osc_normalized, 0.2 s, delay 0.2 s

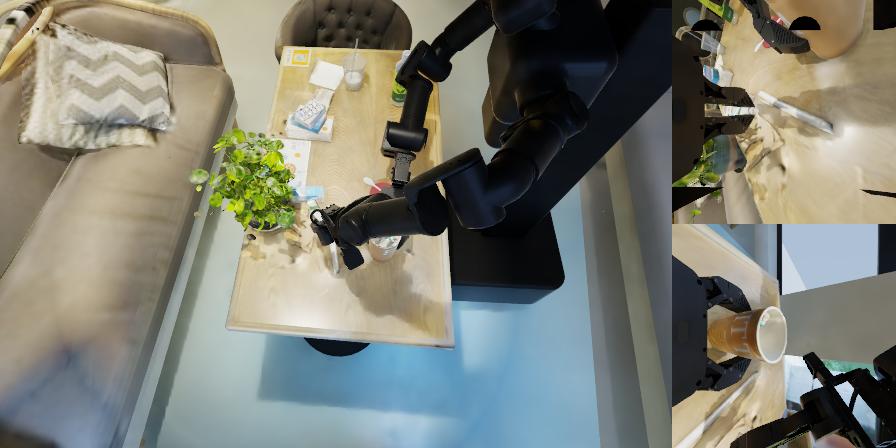R 307 344 54, 14 91 -38, 99 -16 0, 81. L 492 284 76, 26 -56 -79, 85 52 -9, 15. Camera 403 828 1114, 4 -46 -89, -100 -7 -1

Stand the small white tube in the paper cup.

[0.000, 0.000, 0.000, 0.000, 0.000, 0.000, -0.44, -0.075, 0.041, 0.125, 0.072, 0.174, 0.127, 1.00]
